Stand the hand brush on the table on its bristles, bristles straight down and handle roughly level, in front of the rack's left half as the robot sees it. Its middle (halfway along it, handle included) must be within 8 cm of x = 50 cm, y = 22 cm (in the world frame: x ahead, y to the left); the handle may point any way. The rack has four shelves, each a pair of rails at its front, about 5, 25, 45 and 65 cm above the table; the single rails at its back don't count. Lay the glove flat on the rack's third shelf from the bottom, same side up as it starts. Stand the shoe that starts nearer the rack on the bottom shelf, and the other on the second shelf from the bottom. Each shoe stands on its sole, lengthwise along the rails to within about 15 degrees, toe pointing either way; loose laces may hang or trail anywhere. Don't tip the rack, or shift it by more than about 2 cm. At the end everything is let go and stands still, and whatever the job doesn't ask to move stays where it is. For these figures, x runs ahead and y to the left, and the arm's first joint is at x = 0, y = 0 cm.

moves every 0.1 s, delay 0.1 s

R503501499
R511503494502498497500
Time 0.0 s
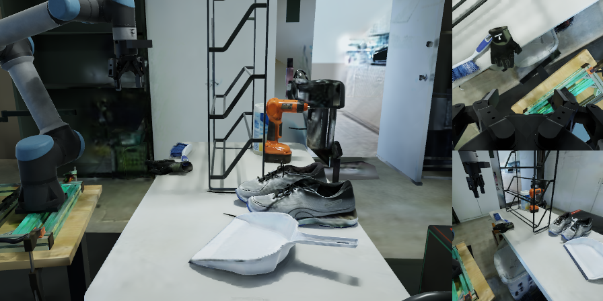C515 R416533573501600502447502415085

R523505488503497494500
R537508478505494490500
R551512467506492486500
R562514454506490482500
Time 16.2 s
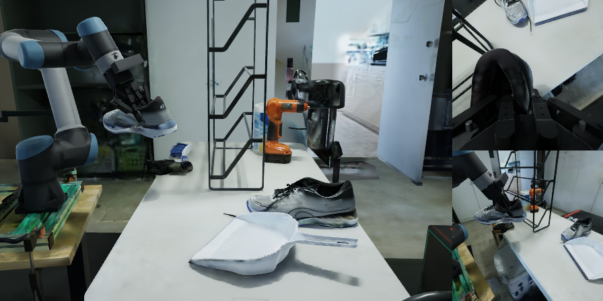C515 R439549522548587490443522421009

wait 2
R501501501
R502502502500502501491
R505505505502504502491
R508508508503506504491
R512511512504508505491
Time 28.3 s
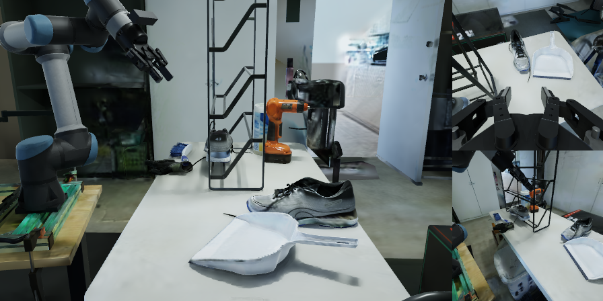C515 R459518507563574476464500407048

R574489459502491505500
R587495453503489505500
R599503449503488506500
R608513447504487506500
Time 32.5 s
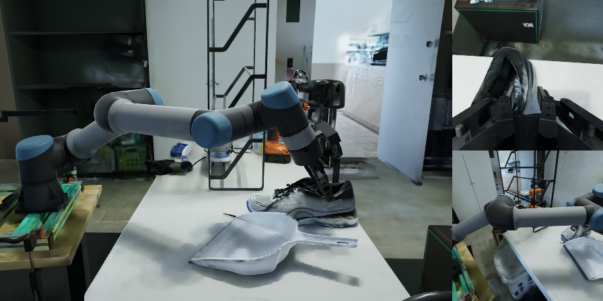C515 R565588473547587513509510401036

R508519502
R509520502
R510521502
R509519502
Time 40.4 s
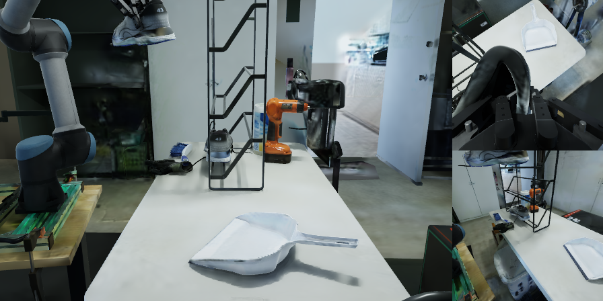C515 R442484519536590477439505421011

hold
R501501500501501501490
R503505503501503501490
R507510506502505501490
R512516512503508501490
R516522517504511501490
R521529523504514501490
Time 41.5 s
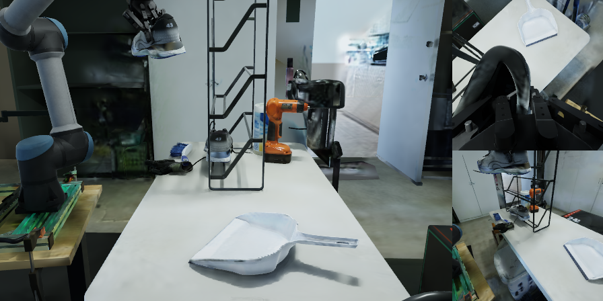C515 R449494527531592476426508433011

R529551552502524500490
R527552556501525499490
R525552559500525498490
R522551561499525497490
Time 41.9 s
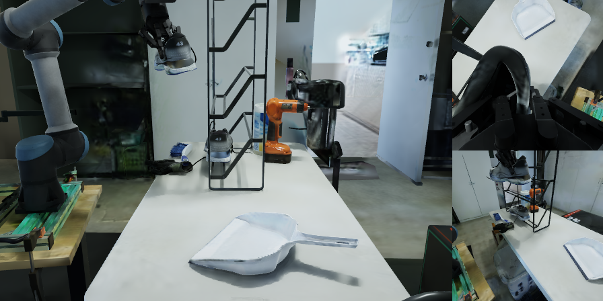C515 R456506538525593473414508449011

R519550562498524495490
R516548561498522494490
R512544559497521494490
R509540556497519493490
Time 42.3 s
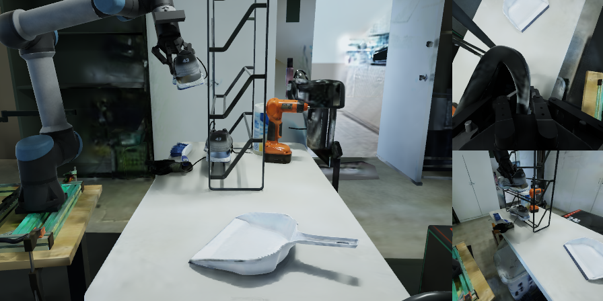C515 R461519553522592467406511468011

R506535551497516493490
R504530544497514494490
R502524536498511494490
R501518527498508496490
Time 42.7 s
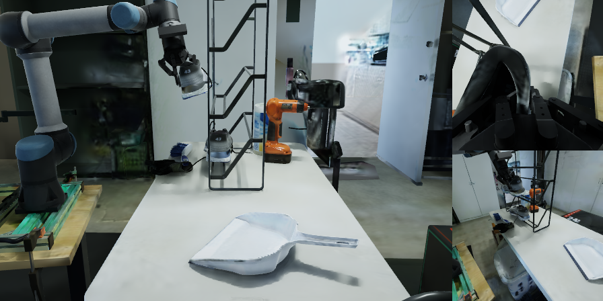C515 R463527564522590463403515480011

R501511517499505497490
R500506510499503498490
R500503506
R500501503
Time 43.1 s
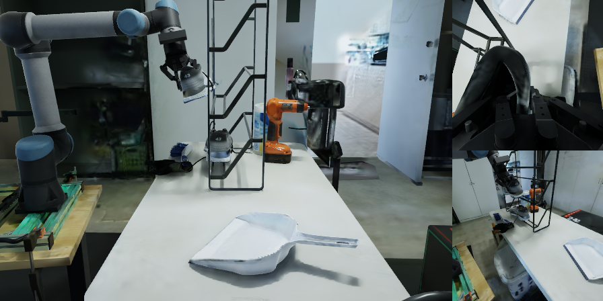C515 R463531570522589460403518486011

R500500502
hold
hold
hold
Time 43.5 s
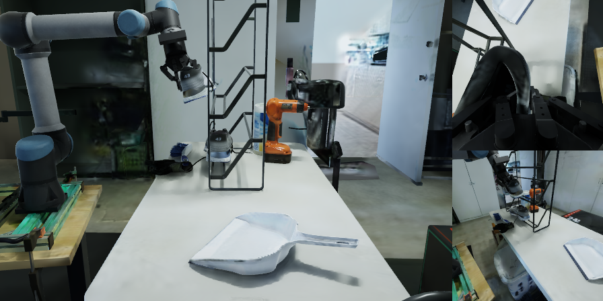C515 R463531570522589460403518487011

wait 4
R505502500
R510503500
R515504500
R519504500
R521504500
R522504499
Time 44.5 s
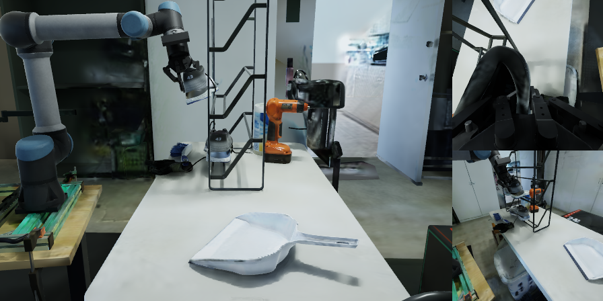C515 R466532570522589459403518487011

R523504499
R523504499
R523504499
R523504499
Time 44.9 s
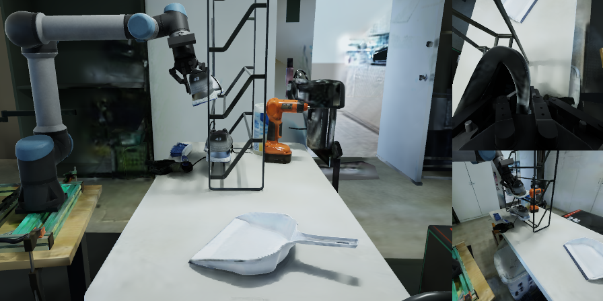C515 R471534571522589459403518486011

R523504499
R523504498
R521504498
R520505498
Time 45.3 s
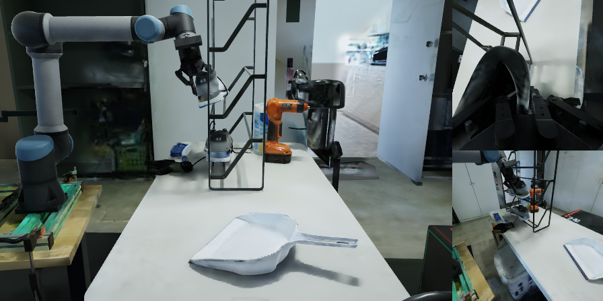C515 R476535571522589459403518486011

R515506498
R510507498
R506505498
R503503498
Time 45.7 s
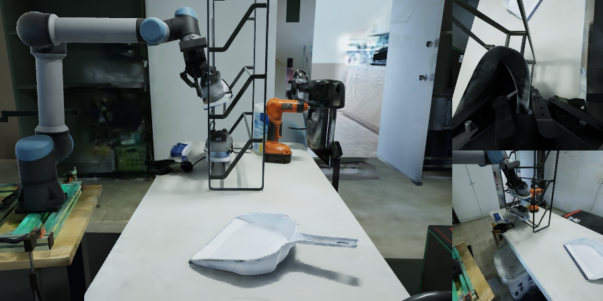C515 R480537571522589459403518486011

R502502498501500500514
R501501498501500500512
R501501498501500501512
R500501498500500501512
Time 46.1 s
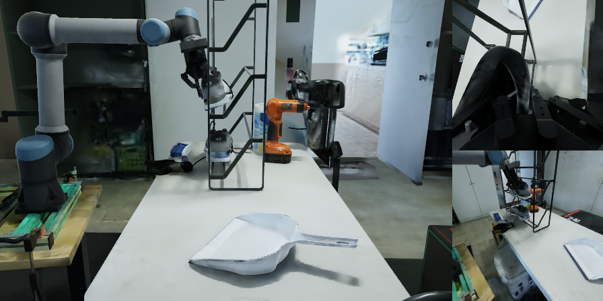C515 R480537571523589460403518486013

R500500499500500501506
hold
hold
hold
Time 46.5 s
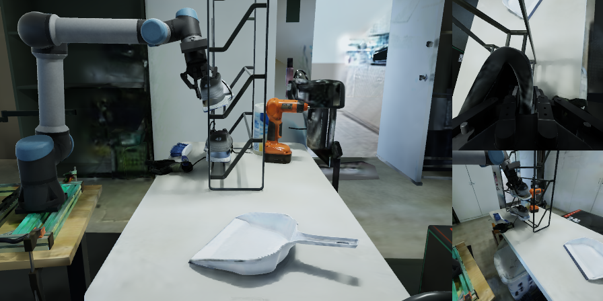C515 R480538570522589460403518486023

hold
hold
hold
hold
R506498500500500494518
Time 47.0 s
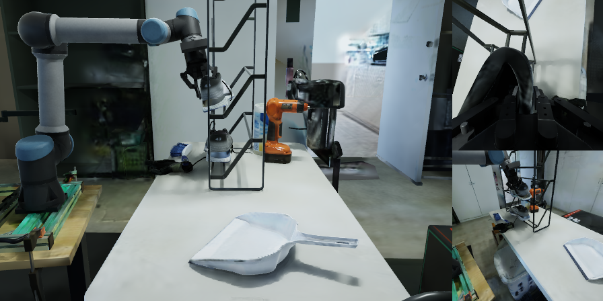C515 R480538570522589460402517486022

R511496501500500489518
R515493501500501484526
R517491501499501481526
R513488501492502482515
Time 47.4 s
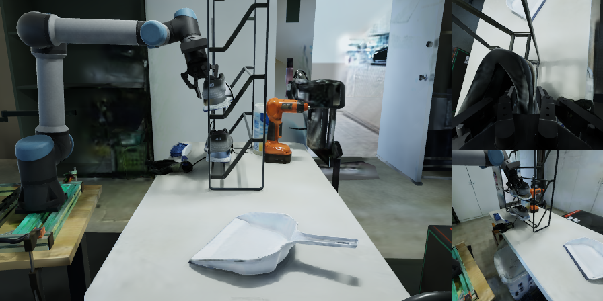C515 R483537570528587460404524487037

R509485501485504483508
R504483501479505485500
R502482502476506485500
R500482502474507486500
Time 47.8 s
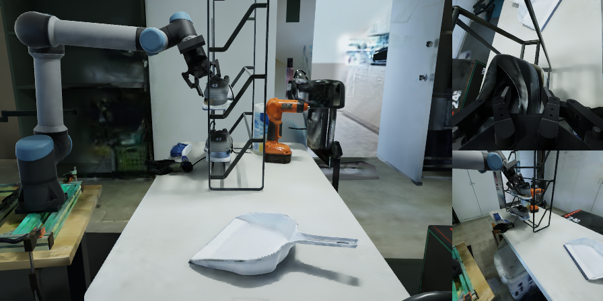C515 R485533570538578451408536486048

R500482503473507486500
R499482503473507486500
R499482503473507487500
R491480503477506488500
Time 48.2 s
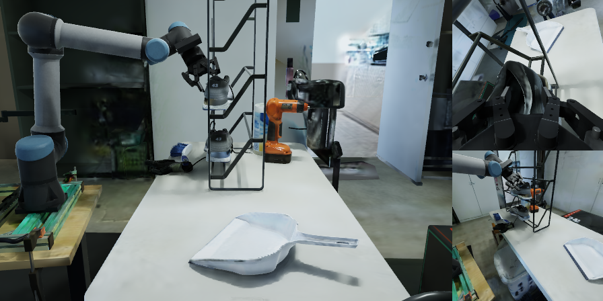C515 R486529570543563435411543483048

R484478503480506490500
R471474503487504493500
R461471502492502496500
R453468502496501498500
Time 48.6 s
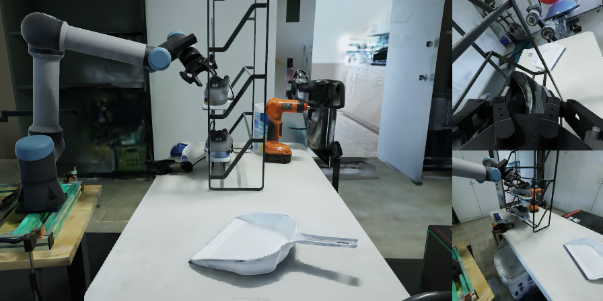C515 R483523570544544422415548479048

R448466501
R445465501
R444465501
R444465501
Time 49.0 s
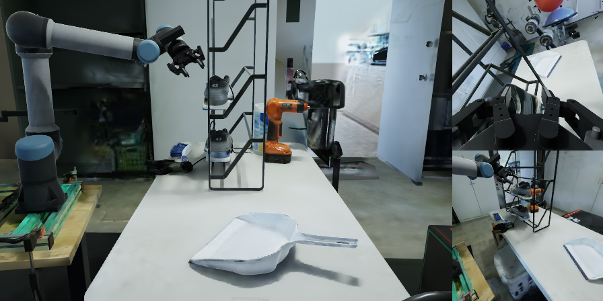C515 R473516570544541420415548478048

R444465501
R457474501
R470482501
R482490501
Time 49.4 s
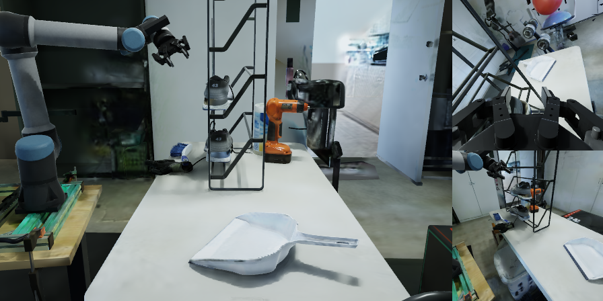C515 R459507570544541420415548478048

R490496501
R494498500
R496500500
R498500500
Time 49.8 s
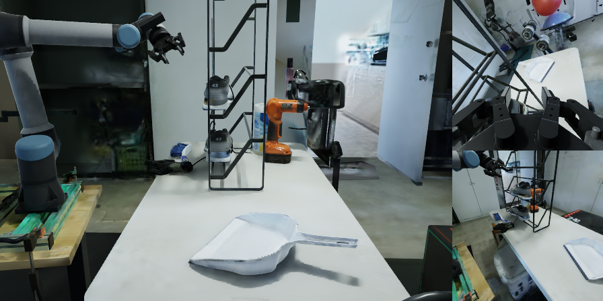C515 R456505570544541420415548478048

hold
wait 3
R502504502501500501500
R506515505503499503500
R511532509506497507500
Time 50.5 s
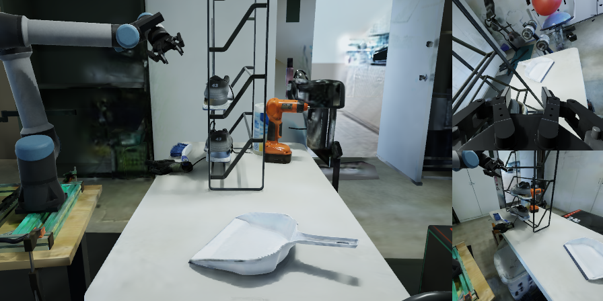C515 R455505570544541420415548478048

R516552515511495512500
R520574521515494518500
R521593528520493522500
R520609535524493526500
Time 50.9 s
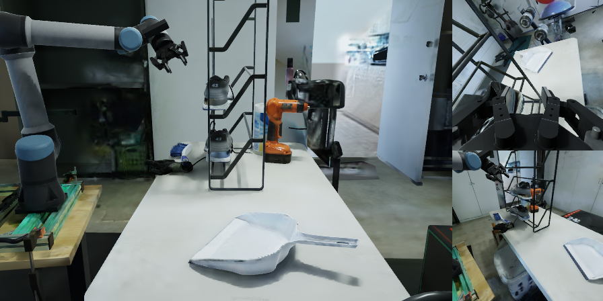C515 R459516574543551426412543478048

R515619541528493529500
R509625547531493531500
R504597537525495525500
R498596540526496525500
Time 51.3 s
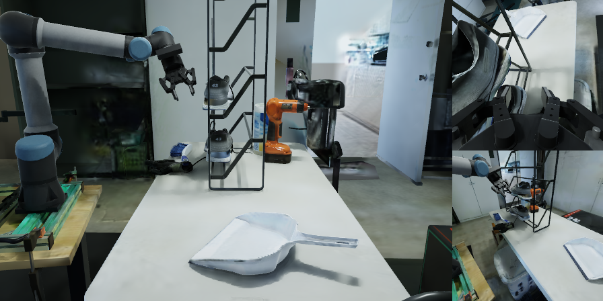C515 R462539582535571439406529480048

R493594544528497525500
R488596549531498527500
R483595553532499528500
R481587554532501527500
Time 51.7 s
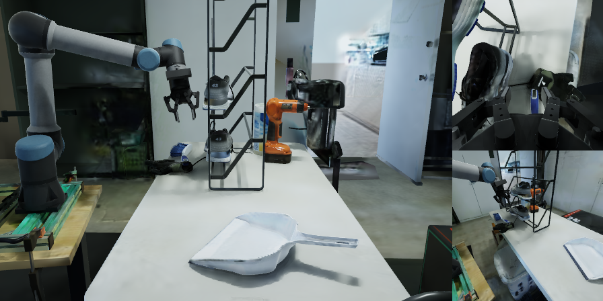C515 R461565594517591462402511481048

R480575551530502525500
R481562546527503521500
R484548538522503517500
R488534528517502513500
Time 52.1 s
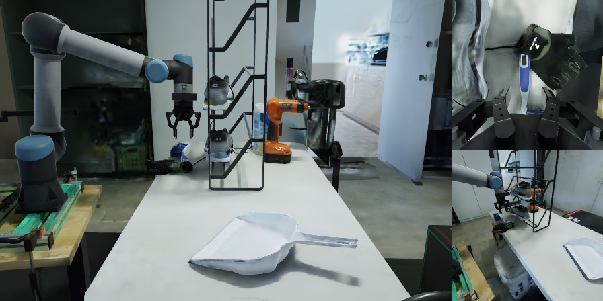C515 R457583606499599483402496482048

R492521517511502509500
R496513509506501505500
R498507503503501503500
R499505500
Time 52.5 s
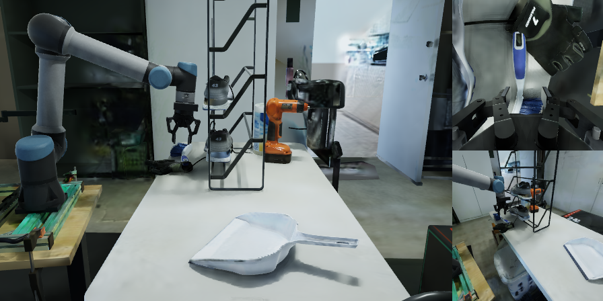C515 R454590613489599497402489482048

R500503499
R500503498
R500502498
R500502499
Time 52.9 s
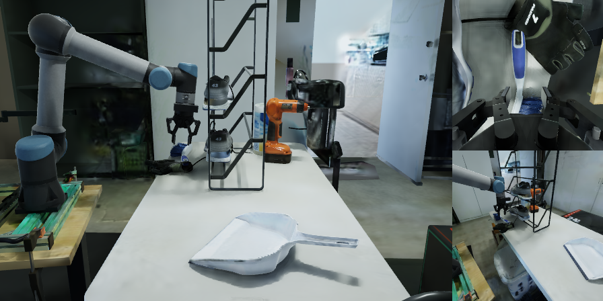C515 R454591613488599498402488482048

R500501499
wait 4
R501504500
R502509501
R503514501
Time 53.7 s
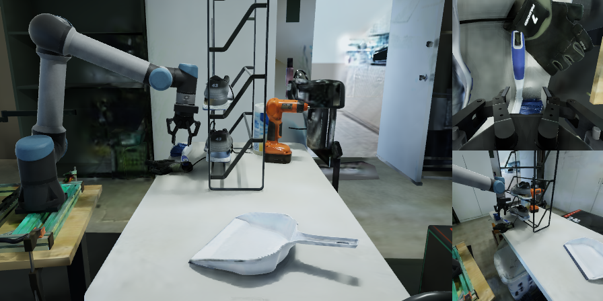C515 R454591613488599498402487483048

R504517501
R504519501
R504520501
R504521501
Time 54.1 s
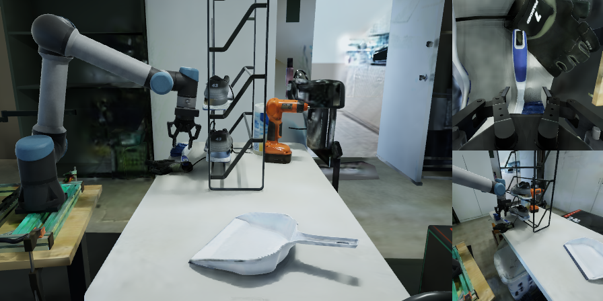C515 R455595613488599498402487483048

R503521501
R503521500
R502521500
R502518500
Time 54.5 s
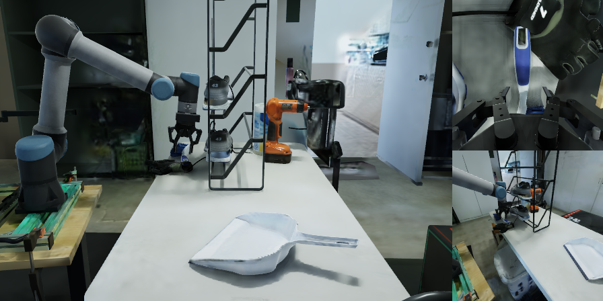C515 R455600613488599498402487483048

R501516500
R501513500
R501511500
R501508500
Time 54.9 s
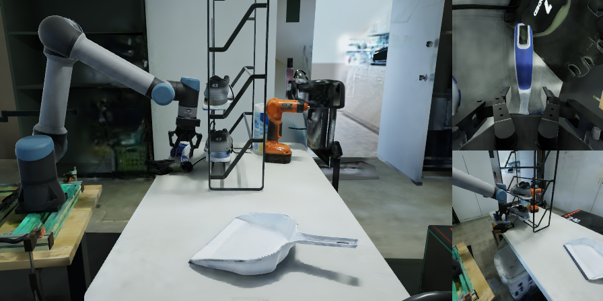C515 R455604613488599498402487483048

R501505500
R501503500500499500460
R501501500500499500460
R501501500500499500460
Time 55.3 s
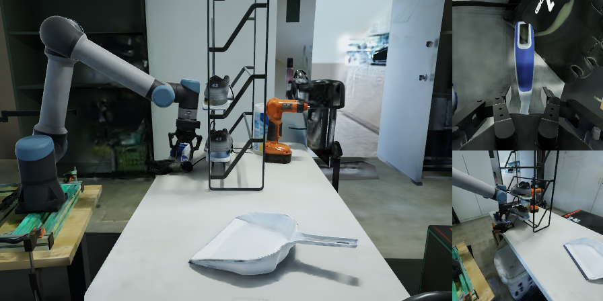C515 R455606613488599498402487483048

hold
R501499500500500500463
R501499500500500500478
R500499500500500500481
